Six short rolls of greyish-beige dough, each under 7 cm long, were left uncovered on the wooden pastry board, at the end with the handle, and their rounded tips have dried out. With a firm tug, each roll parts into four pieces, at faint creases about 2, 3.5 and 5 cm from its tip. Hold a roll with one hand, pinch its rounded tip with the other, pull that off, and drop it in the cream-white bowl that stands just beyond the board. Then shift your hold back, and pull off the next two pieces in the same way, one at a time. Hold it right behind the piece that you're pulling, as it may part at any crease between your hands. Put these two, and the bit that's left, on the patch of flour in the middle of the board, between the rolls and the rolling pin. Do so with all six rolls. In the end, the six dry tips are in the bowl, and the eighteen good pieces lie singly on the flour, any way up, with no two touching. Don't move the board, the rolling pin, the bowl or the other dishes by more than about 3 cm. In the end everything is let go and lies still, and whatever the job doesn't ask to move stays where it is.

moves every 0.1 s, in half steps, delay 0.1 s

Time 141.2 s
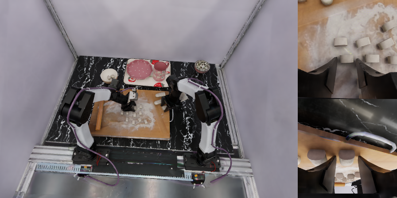C559 R530729368487599492539498408044 L485726367582557494494498400039

R526476515 L535408504504484499500
R515476517 L563428501504480499500
R506476515 L586456499503478500500
R505476516507500502500 L592480500503476500500
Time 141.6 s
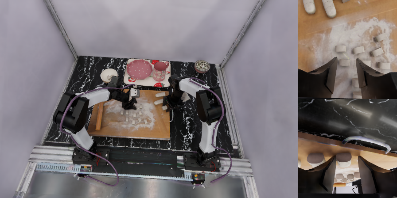C559 R533729367488599490537496407044 L491715365582557500500499400039

R505476516507502502500 L591492502500470500506
R505480516507502502500 L590490508503468498506
R504482512 L591486515506468498500
R502484506 L595488517508468497500
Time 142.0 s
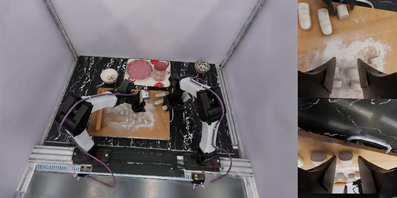C559 R534728369487599491537497407044 L503715362581558506509498400045

R500488503 L597494518506466498500
R498490501 L597492523506466498500
R498496501 L601484540508466494500
L602478554511466492500
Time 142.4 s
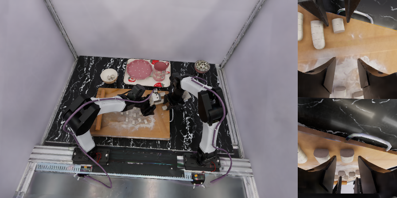C559 R534726370487599494537499407044 L517719359577562514521496402045

L597480560513468491500
L574480550511474492500
L554494540511482492500
L538500532511488492500
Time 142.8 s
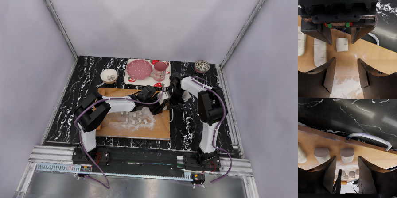C559 R534726370487599494537499407044 L526720364575562523531497405045

L534504530511492492500
R500508500 L532504523511496492500
R500512500 L530500520510498490500
R500514500 L529496519512498489500
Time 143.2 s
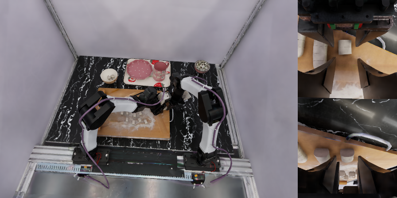C559 R534726370487599494537499407044 L527724366574562525534498406045

R500518500 L526498515510498490500
R500520500 L522502513510498493500
R500524500 L519508509508498494500
R500526497 L516510508508500494500
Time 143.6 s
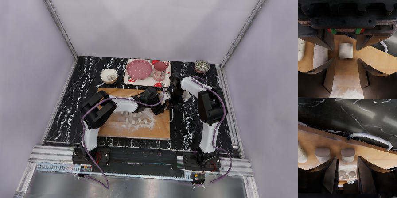C559 R534726370486599494537500407044 L528725367576560526534498406045

R501526494 L515506507508500494500
R502526493 L515502507506500495500
R503526490 L515496507506500495500
R504526489493500498500 L515496507508500497500
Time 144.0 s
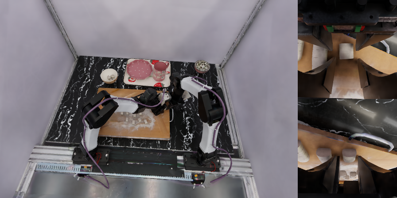C559 R534726371486599495537501407044 L529727367576560527534498406045

R503526488493500498500 L515496507508500497500
R503524490493500498500 L515496507508500497500
R503522490 L514496505508500497500
R502514496 L511496504
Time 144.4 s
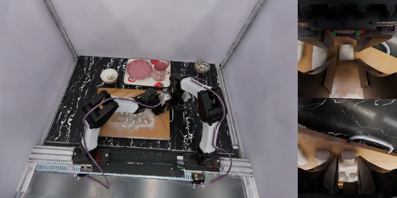C559 R534728370487599493537499407044 L530727367576559527534499406045

R500506497 L505496504
L502496503
L501496504
hold
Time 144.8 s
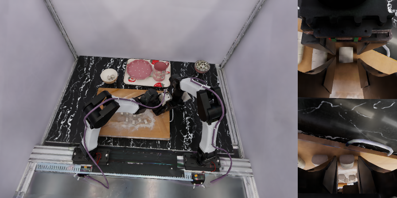C559 R534729369487599493536498407044 L530727367577558528535500406045

hold
hold
R498498501501500502460 L500498500500500500460
R498498501501500502460 L500498500500500500460
R498498501501500502468 L500498500500500500468
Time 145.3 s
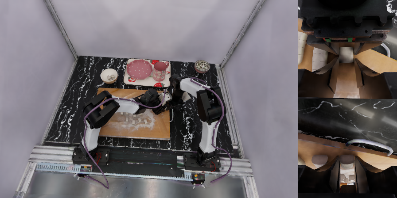C559 R534729369487599493537498407018 L530727368576558529535501406018

R498498501500500500482 L502498499499500498483
R500498500500500500482 L502498499499500498483
R500498500500500500482 L502498499499500498483
R508486504 L481478491
R519474509 L460458482
R524472509 L435446473
R532472516 L418438463
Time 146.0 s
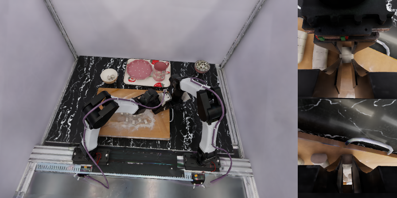C559 R533728368484598491537497407018 L529726366577557529535501406018

R549480526507502490490 L408438463
R563482535513504481490 L397452469495508504490
R546470528509504486490 L399462475497514502490
R509454513507498492490 L401488486495522504490
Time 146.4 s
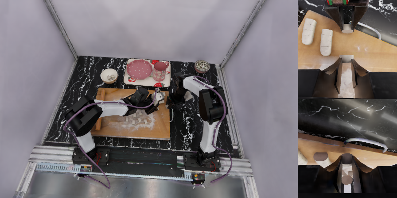C559 R538726370485598490535497407018 L517715363578555530534502406018

R491442504506496498490 L394512491492526506490
R483442497504496499490 L402516495492528506490
R465450486504498499490 L406510497494532505490
R447458479 L411504494494536502490
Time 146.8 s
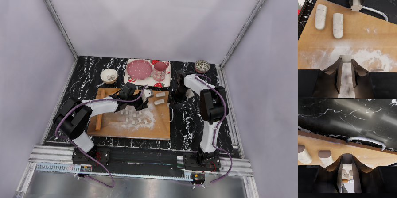C559 R538723371486599491536496407018 L503715366579557524528502404018

R439464478506502501490 L415500493496536501490
R427468475506506501490 L419492498496536498490
R420472472504510499490 L421488501498536497490
R417474472504512499490 L423490500495536496490
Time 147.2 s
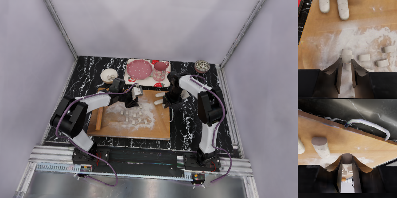C559 R529721367487599491538496407018 L489715370580558515517503401018

R411476471506514501490 L425516493490536497490
R409476475507514502490 L433536483488536497490
R413476480507516502490 L441544477486536495490
R415488483507514502490 L461528471488528494490
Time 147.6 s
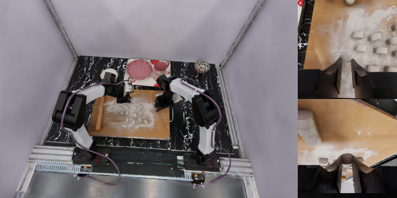C559 R515721360488599490535495407018 L475719375580559504503504400018

R423498490508514504490 L483506470490520493490
R430506497508512504490 L499490468491512492490
R443512500507512502490 L504486472491508492490
R462522503503510500490 L503498478488504491490
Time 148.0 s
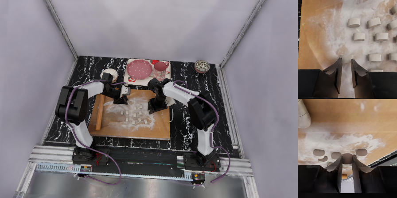C559 R506721357487599492533497406018 L473721375580560499496504400018

R475526506503508500490 L503506478488502491490
R486526508503506500490 L503514480490502493490
R489524505 L500522483489500496490
R493526500 L500526483489500496490
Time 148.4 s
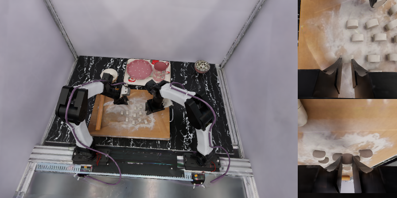C559 R503724357486599494531498405018 L473721374581559498494504400018

R494528499 L499528481489500496490
R496528498 L497530480489500496490
R496526498 L497528480489500496490
R496520498 L497522480489500496490
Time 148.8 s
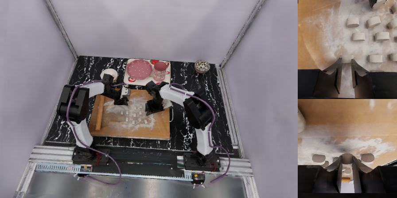C559 R503727357486599494530498405018 L473724374581559497494504400018

R496514498 L499516481489498496490
R496510498 L497512480491498494490
R496510495 L497510480489498496490
R496510495 L498510477489498496490
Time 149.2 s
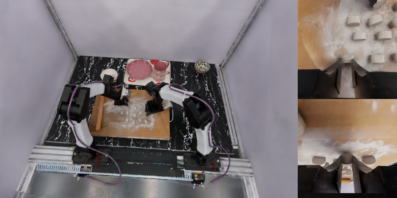C559 R503728357486599494530499405018 L473726374581558497494504400018

R496510495 L497508480489498496490
R496506495 L497508482490498497490
L497502490493498498490
L500502493494498499490
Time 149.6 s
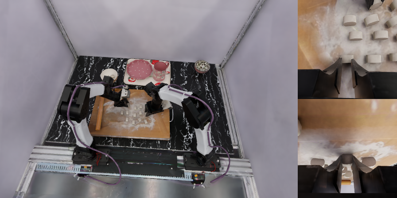C559 R503729357487599494529498404018 L473726373582557496494502400018

L500502493
L499502496
hold
hold
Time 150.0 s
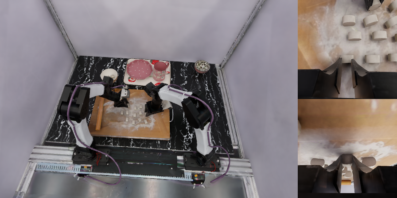C559 R502729357487599494529498404018 L473727372582557496494501400018

hold
R500500500500500500522 L499500498498500501523
R500500500500500500522 L499500498498500501523
R500498500500500500520 L499500498498500501521
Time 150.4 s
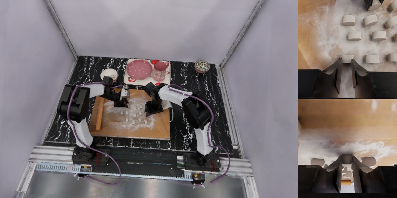C559 R502729357487599494529498404028 L473727372582557495495500400029

hold
hold
hold
L501500504
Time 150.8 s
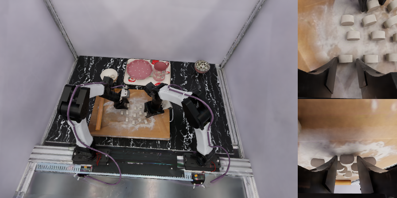C559 R502729357487599494529498404039 L473727371582557495495499400040

R503472498 L501472504
R508444494 L501442504
R519422499500498500505 L509418506503496500500
R526400508504496502505 L519400509507490500500
R538406539506494505500 L549416506507482500505
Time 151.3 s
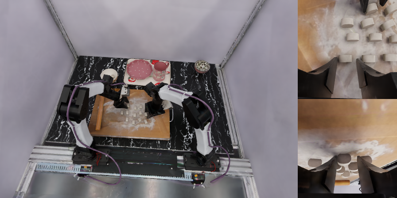C559 R504727356489599492529495405042 L473722371582557495496496400040

R554426557505492504500 L575442507506478501505
R568454569502494503500 L589472509504476502500
R572472571500492500500 L591492512504470502500
R569488566497490500500 L588494525507464502500
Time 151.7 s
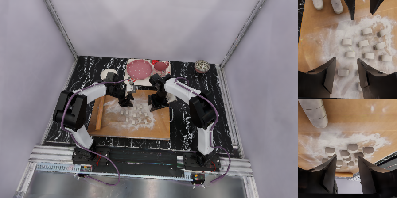C559 R511717366486599496530500404044 L485715369582557499503494400044

R563496563497488500500 L588484532511464502500
R557512557497488500500 L593476538517464500500
R551520552497488500500 L591476540516462498500
R540526548498488501500 L586480539516462498500
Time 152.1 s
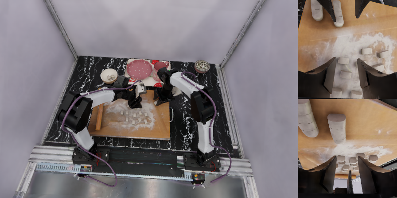C559 R518719374487599494532499405044 L497715369581559508514494401044

R529520533498490501500 L564486537513468498500
R520506520501492502500 L552496541513472498500
R511492514502494503500 L545496544515476497500
R505486514505496504500 L546494543516480495500
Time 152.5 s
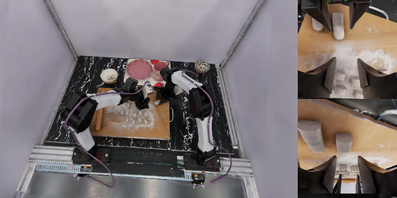C559 R522723378488599492535496406044 L506717370578560516525494403044

R505486514 L547488540518484494500
R505486514 L545478541520486493500
R505486514 L541474542520488493500
R505486514 L540472540520488493500
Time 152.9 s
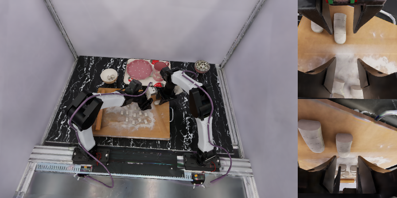C559 R522723378488599492536497407044 L509721371576562519530493405044

R504488512 L539474536520490493500
R502490509 L538478534518490494500
R500494503 L536476533517492493500
R497496500 L531472532518492491500
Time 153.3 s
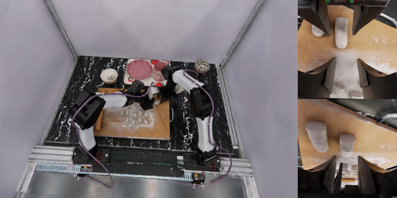C559 R523722380487599494536499407044 L512722372575562522532494406044

L527468530518494491500
L524466529520494493500
L525468527518496494500
L523468525518496494500
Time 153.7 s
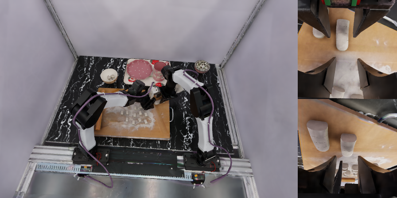C559 R523722380487599494536499407044 L513723373575562523533494406044

L523468525517496493500
L519472523515496494500
L514478519512496493500
L508484514509498496500
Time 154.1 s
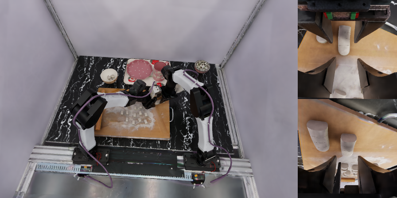C559 R523722380487599494536499407044 L515720375576559527534498406044

L503492508
L500496500
hold
hold
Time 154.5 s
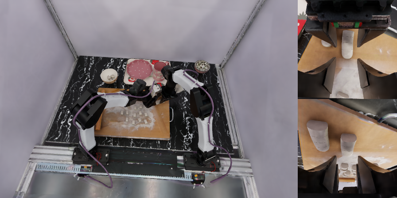C559 R523722380487599494536499407044 L516719376577557529535501406044

L498500497
hold
L498500497
L498500497
hold
hold
L498500497
L499500496
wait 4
R501508502 L510510500
R501516502 L518516504498504501500
R498520501 L525522507
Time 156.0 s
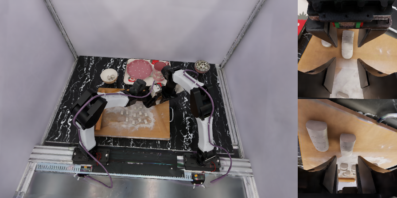C559 R523723379487599494536499407044 L516719376577557529535501406044

R498522501 L528526511
R498516504 L522528509
R500520503 L515530507
R500522503 L510526507
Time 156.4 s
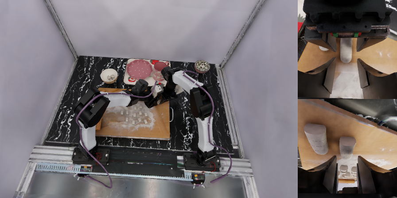C559 R523724379487599494536499407044 L518721377577558528534500406044

R500528500 L510526507
R498530501 L510530507
R498530501 L510532507
R498526501 L509528506
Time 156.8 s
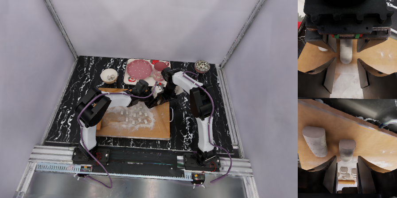C559 R523726379487599495536500407044 L519722377577558528534500406044

R501524502 L506526505
R502522499 L505522504
R502522499493500498500 L505520504
R500522497493500498500 L504522502
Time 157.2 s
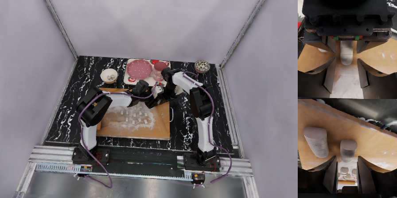C559 R523726380487599495536501407044 L519723377577557528534501406044

R500522497493500498500 L504522502
R500522500 L503520500
R500518500 L503512500
R500510503
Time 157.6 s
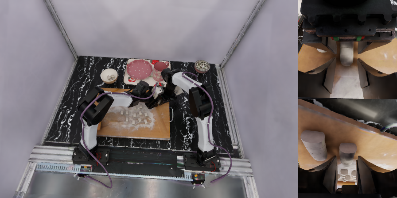C559 R523728379487599493536498407044 L519726378577558528534500406044

R498498504
R499494506
R500496503
hold
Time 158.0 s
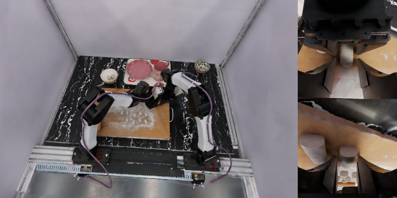C559 R523729380488599493536498407044 L520726378577558528534501406044

hold
hold
R500498500500500500460 L499500498500502500460
R500498500500500500460 L499500498500502500460
R500498500500500500468 L499500498500502500469
